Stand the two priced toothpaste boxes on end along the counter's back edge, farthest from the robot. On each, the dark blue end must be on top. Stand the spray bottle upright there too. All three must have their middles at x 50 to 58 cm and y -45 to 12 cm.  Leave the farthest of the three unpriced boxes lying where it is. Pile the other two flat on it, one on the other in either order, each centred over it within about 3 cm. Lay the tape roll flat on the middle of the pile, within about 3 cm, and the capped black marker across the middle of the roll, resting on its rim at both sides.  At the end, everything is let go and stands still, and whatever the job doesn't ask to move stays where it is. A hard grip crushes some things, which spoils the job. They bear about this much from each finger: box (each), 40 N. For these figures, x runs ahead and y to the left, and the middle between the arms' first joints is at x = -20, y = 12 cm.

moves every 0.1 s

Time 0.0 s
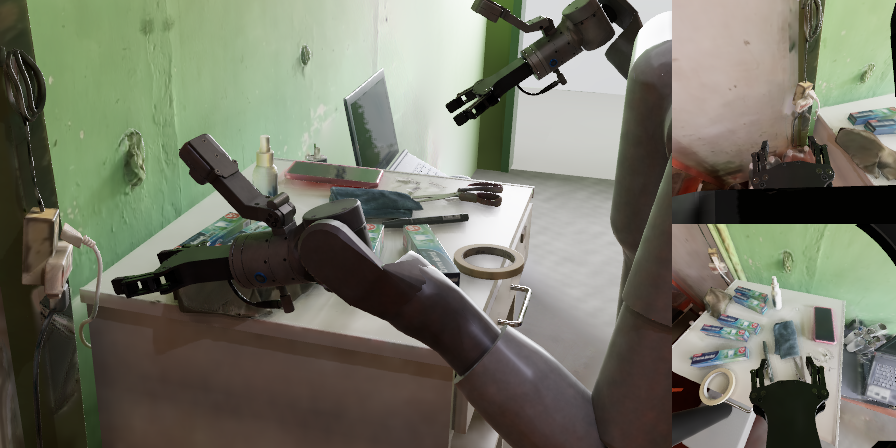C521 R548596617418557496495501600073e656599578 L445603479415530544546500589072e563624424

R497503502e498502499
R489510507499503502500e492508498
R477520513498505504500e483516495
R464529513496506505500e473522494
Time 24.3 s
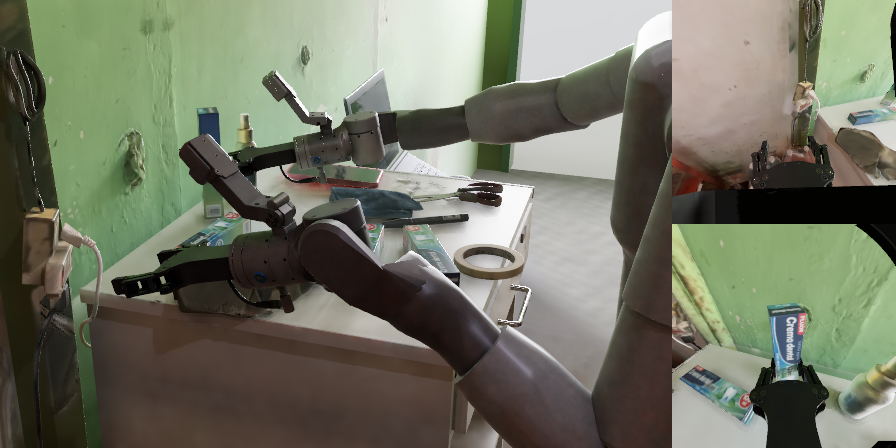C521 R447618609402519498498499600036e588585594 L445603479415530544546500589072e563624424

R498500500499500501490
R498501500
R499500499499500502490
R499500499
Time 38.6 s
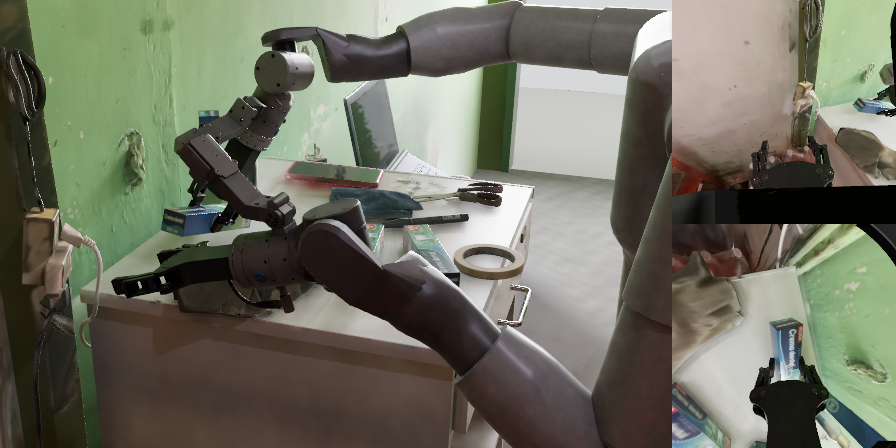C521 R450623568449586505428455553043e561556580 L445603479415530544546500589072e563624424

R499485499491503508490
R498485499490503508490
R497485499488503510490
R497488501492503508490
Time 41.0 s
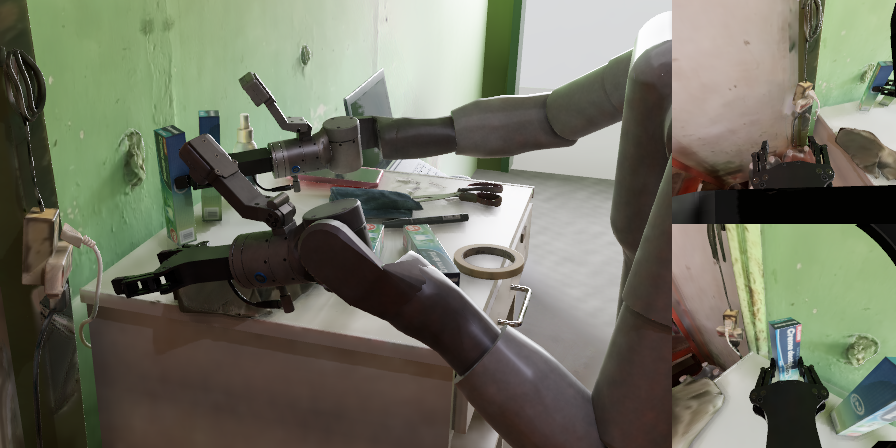C521 R439610576403511478477491597039e582589587 L445603479415530544546500589072e563624424

R496500502495502504490
R496499503495502504490
R496501503495502504490
R496500503495502504490
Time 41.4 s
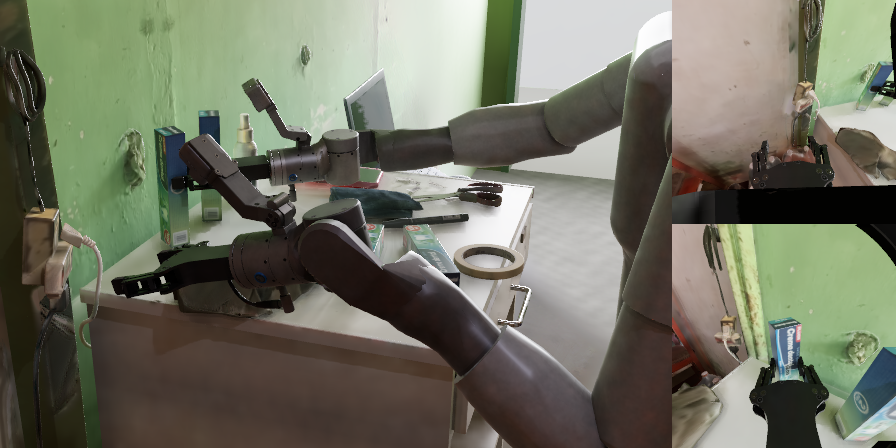C521 R437610577402505480480496598039e581592584 L445603479415530544546500589072e563624424

R496500502495502504490
R498500501497501502490
R499502500
R499502501
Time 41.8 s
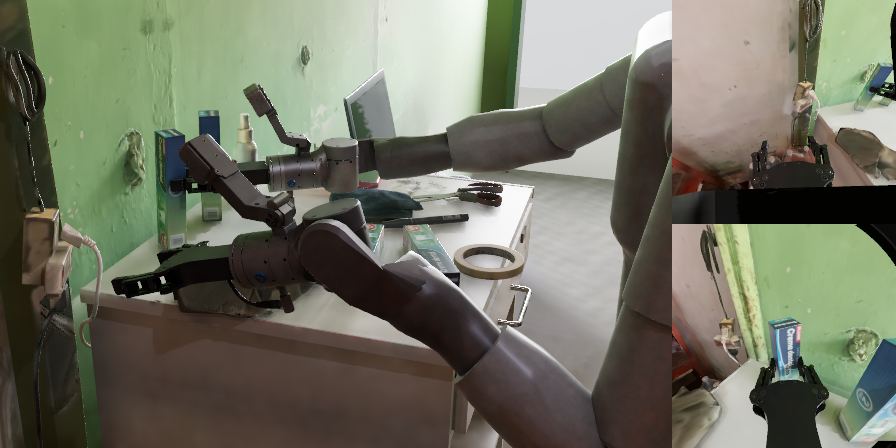C521 R437611577402502480480499598039e580593583 L445603479415530544546500589072e563624424

R498502501
R498502500
R499502500499500501490
R499502500
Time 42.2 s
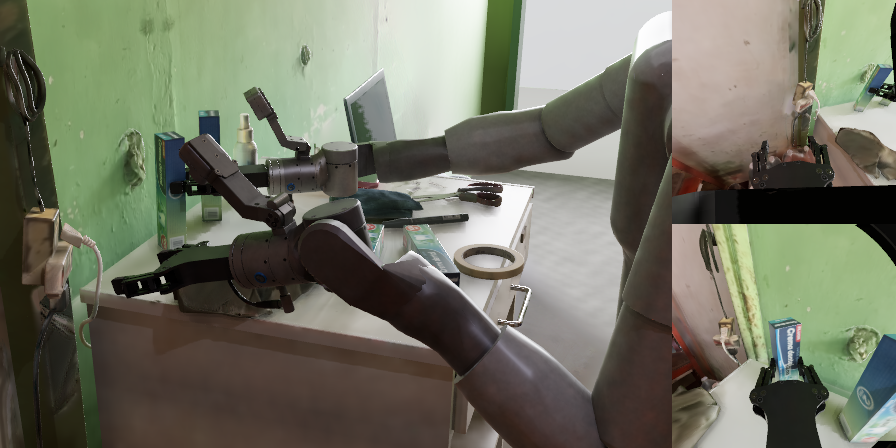C521 R437612577402501480480499598039e579593582 L445603479415530544546500589072e563624424

hold
hold
hold
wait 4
R500501499500500500522
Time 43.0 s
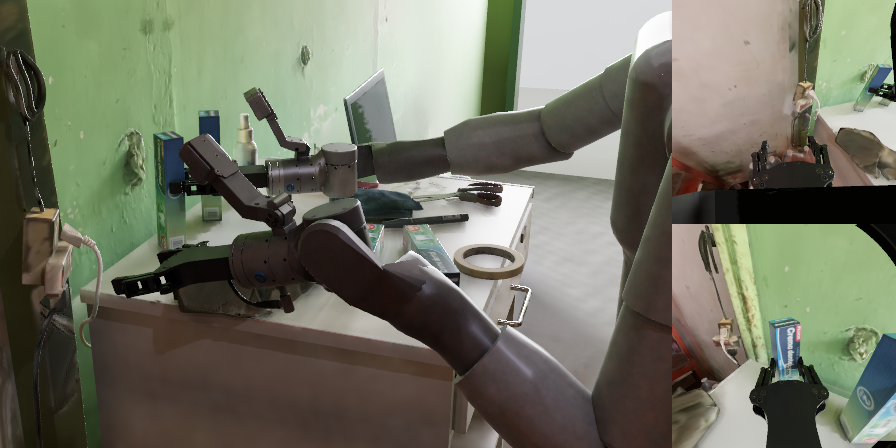C521 R436612577402501481481500598041e579593581 L445603479415530544546500589072e563624424

R500501499500500500522
R500500500500500500516
hold
hold
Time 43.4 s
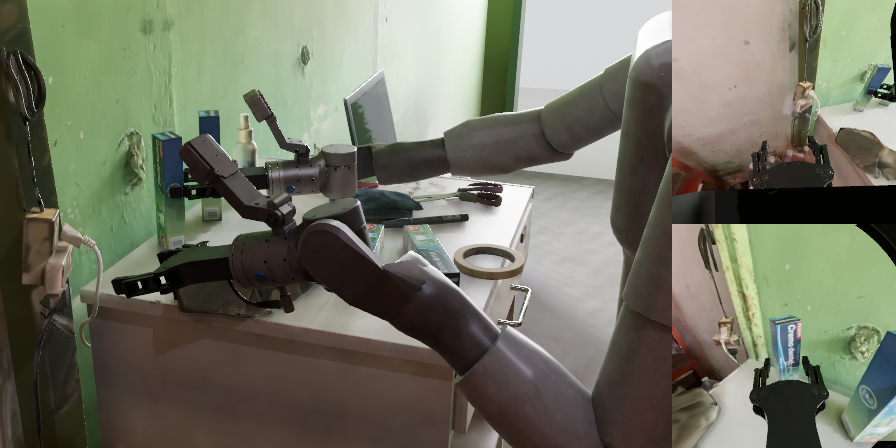C521 R436613577402501480480500598060e580593582 L445603479415530544546500589072e563624424

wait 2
R505496501501500500500
R511494501502499499500
R514494501503498498500
R514494501502498498500
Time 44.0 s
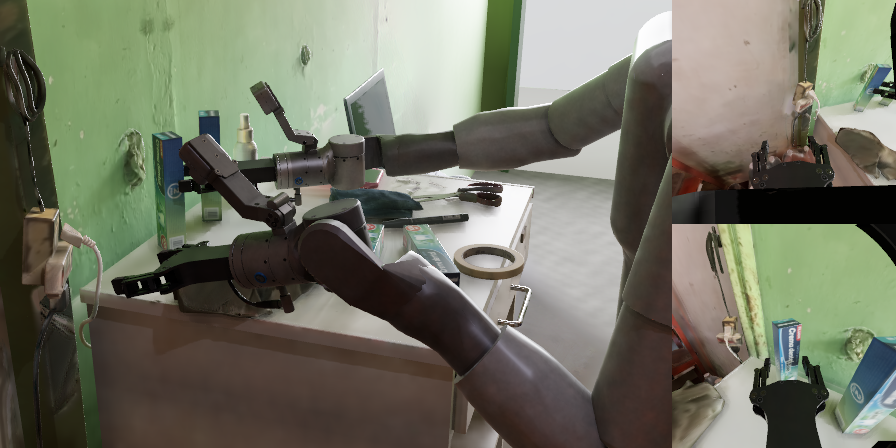C521 R440610577402503479479498598060e584592586 L445603479415530544546500589072e563624424

R513494501502498498500
R513495501502498497500
R513494502502498498500
R513493500505495495500
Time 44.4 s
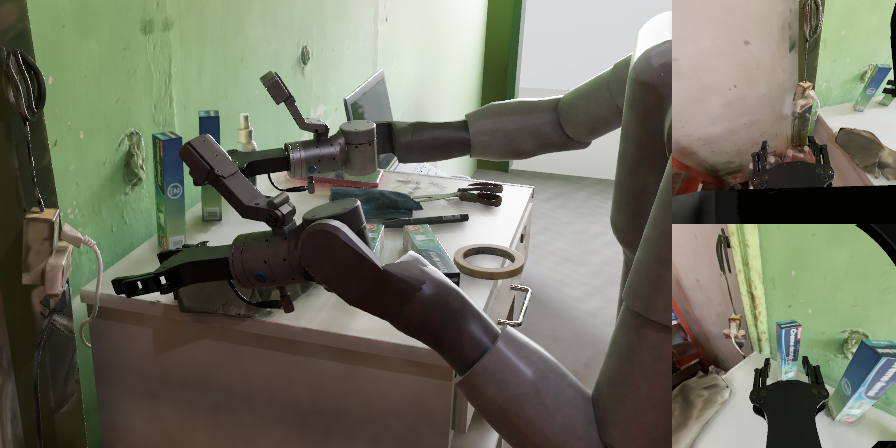C521 R445608578403507477476496597060e589591590 L445603479415530544546500589072e563624424

R513493498508492492500
R509490498507493494500
R508490497508493493500
R510492495510490491500
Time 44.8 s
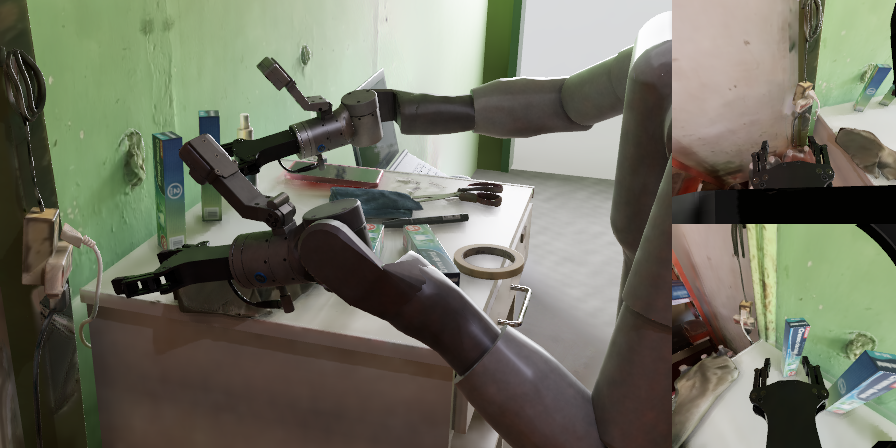C521 R450606576409523466463488592060e590584595 L445603479415530544546500589072e563624424

R509487497511490491500
R508489498511490490500
R509488496511490490500
R508488498511491491500
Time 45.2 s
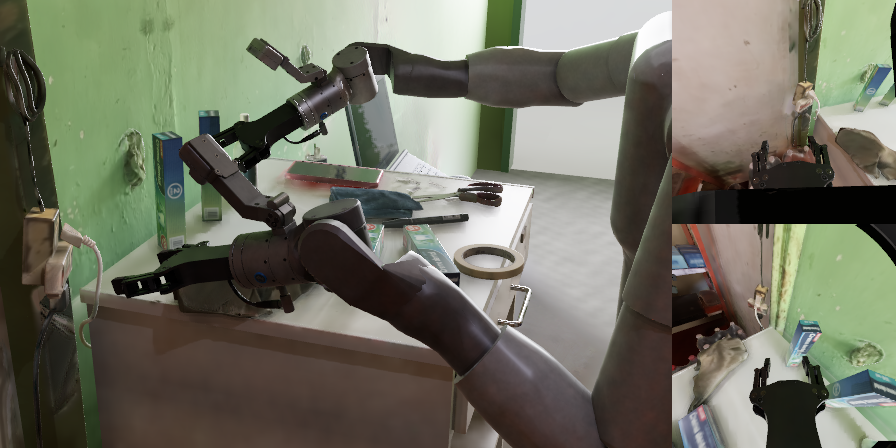C521 R454604575418540459449482584060e588575598 L445603479415530544546500589072e563624424

R508489498511490491500
R508490498511490490500
R508489497511491490500
R508488496510491490500
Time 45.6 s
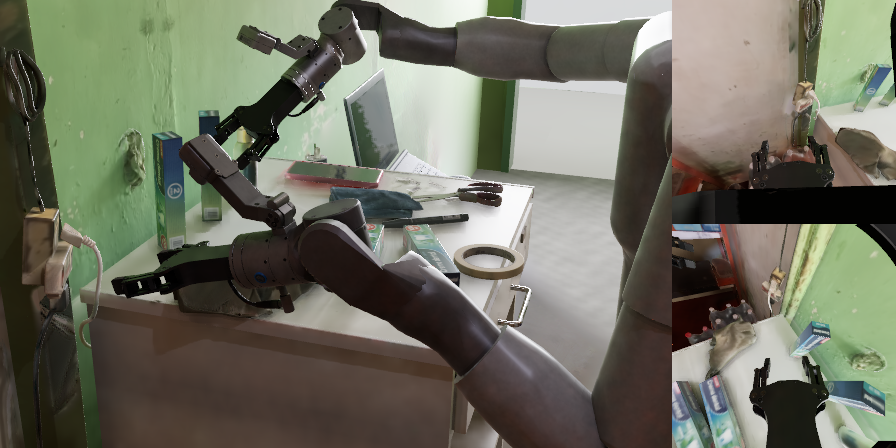C521 R459600573434561456432479570060e582565598 L445603479415530544546500589072e563624424

R505490497508492493500
R503492498506494495500
R502497499503497497500
R499498499
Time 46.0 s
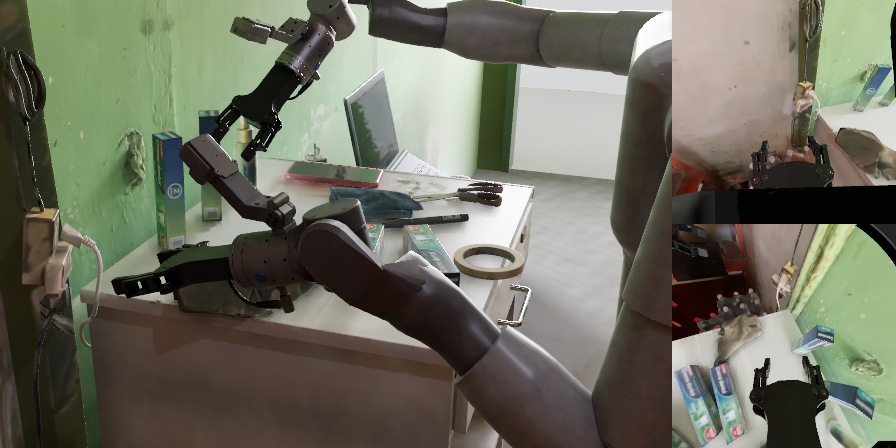C521 R460598573441568456426478564060e578560596 L445603479415530544546500589072e563624424

hold
hold
hold
R504503494502498499500e500498501
R514509482507494496500e501493502
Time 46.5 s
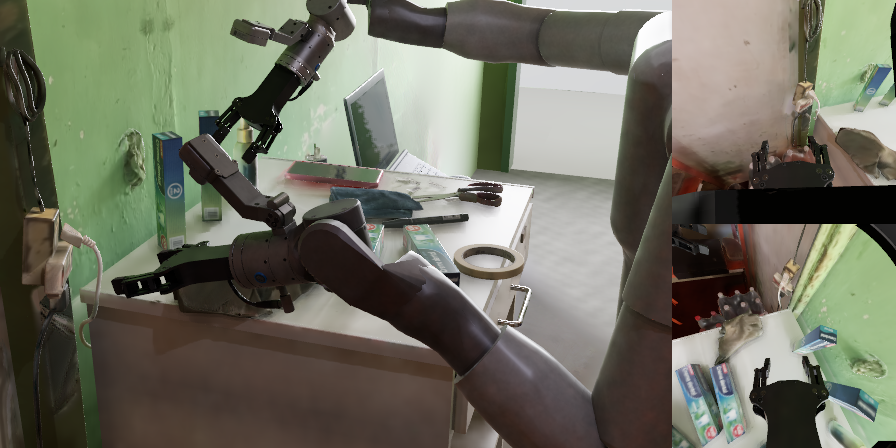C521 R461599571444570456425478562060e578558596 L445603479415530544546500589072e563624424

R528517469512488491500e502486503
R544527461516483487500e502480503
R558537464519482485500e504476504
R570543472520482483500e507475504
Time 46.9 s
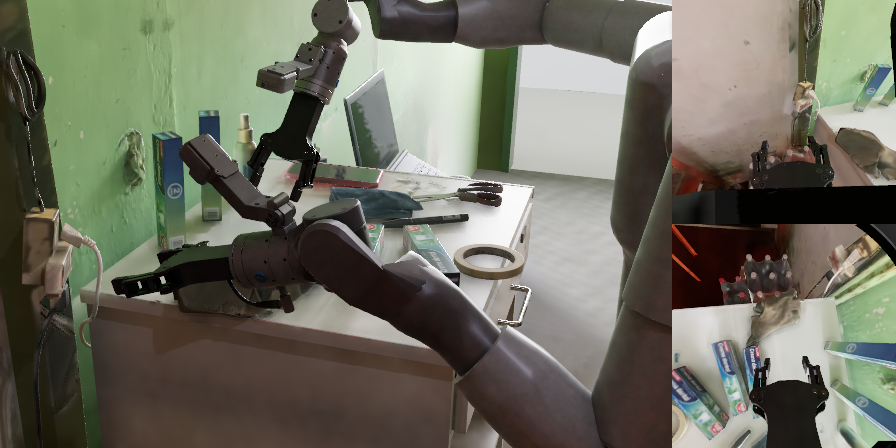C521 R481612556469588465409483538060e579551598 L445603479415530544546500589072e563624424

R576543484519483481500e507476503
R574538493516486482500e507479502
R562529500513491486500e507483502
R539517502508495492500e505489502
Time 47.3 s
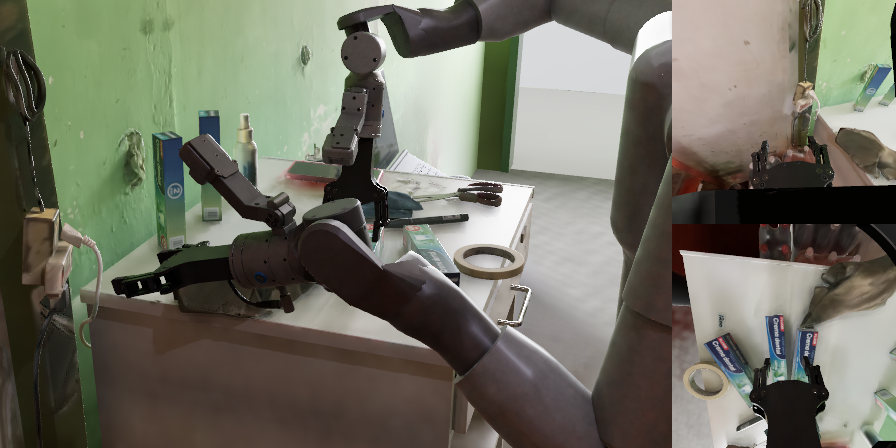C521 R508626553495598481402498520060e582544599 L445603479415530544546500589072e563624424

R516506501503497497500e502495501
R504501501
hold
hold
hold
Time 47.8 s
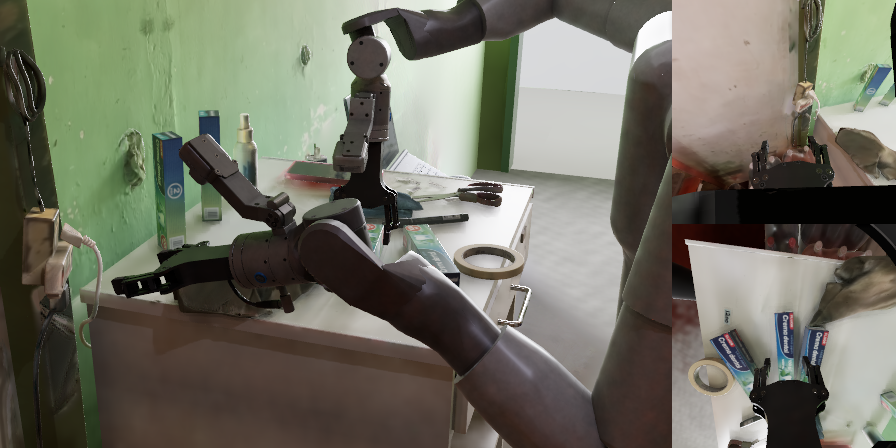C521 R510627554496598482402500518060e582543599 L445603479415530544546500589072e563624424

R500503500500500500490
R500506501500500500490
R501508501500500500490
R501508501500501500495
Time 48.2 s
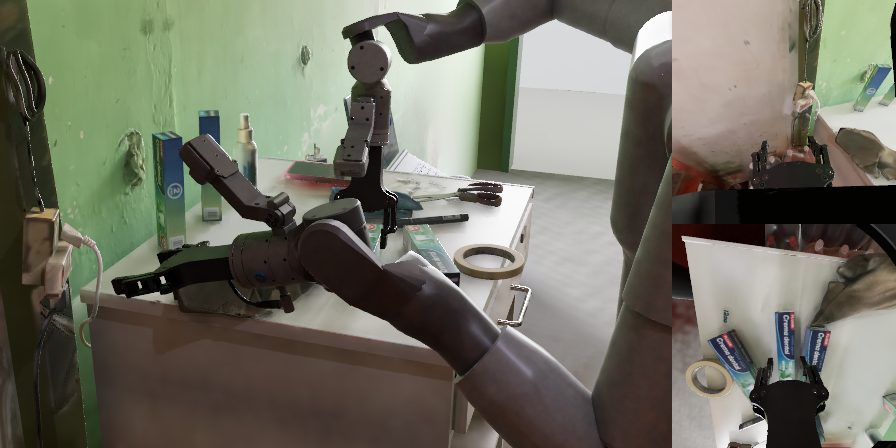C521 R510629554496598482402500518049e582543599 L445603479415530544546500589072e563624424

R500507501e498494498
R500507500e497492497
R499505501
R499504501
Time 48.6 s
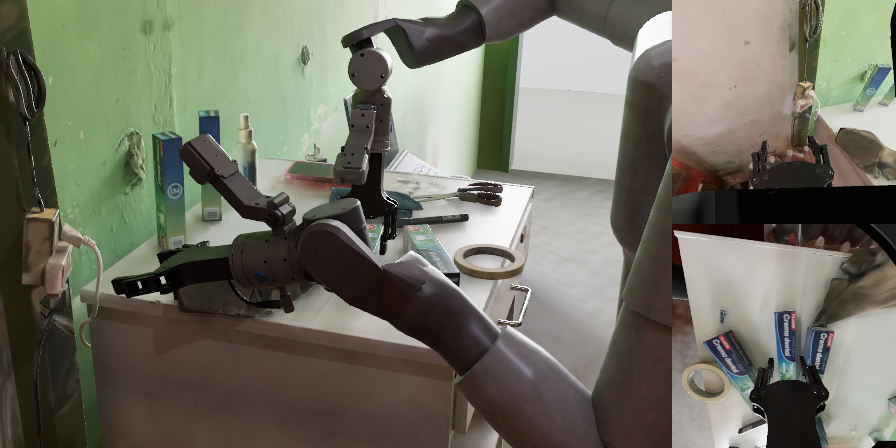C521 R511631554496598483402500519047e582542598 L445603479415530544546500589072e563624424

R500504500
R500505500
R500505500
R500505500e497496497
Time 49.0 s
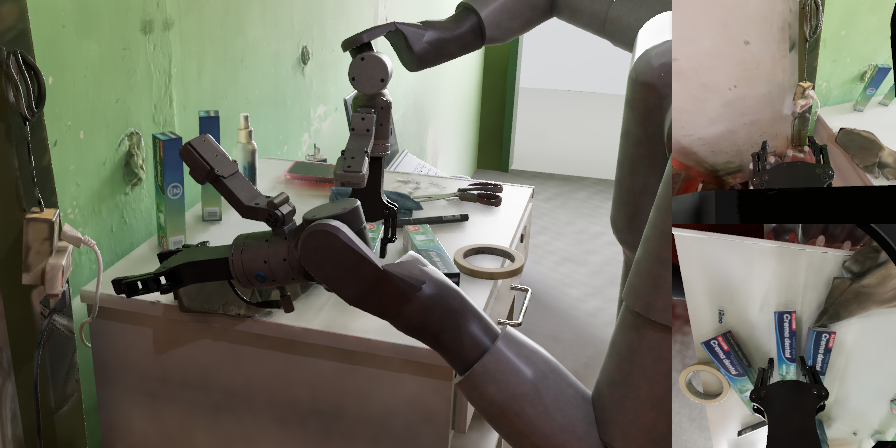C521 R511633554496598482402500519047e582542598 L445603479415530544546500589072e563624424

R500505500e497495497
R499504501
R499504500
R499505500
